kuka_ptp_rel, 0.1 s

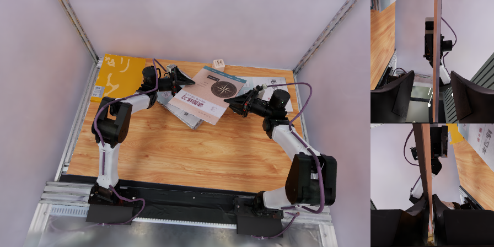R joints 1 92 52 22 -58 87, 379 -138 234, 49 85 -18, -27 -4 -96, 6. L joints -15 129 82 46 65 -104, 450 10 203, 18 -98 -1, 27 4 96, 57. Camera -42 17 921, 41 1 -91, 7 -100 2

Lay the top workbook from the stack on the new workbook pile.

R: GRIP(0.0)
L: PTP_REL {A1 0.00, A2 0.07, A3 -0.14, A4 0.32, A5 0.11, A6 -0.23}
L: GRIP(14.4)
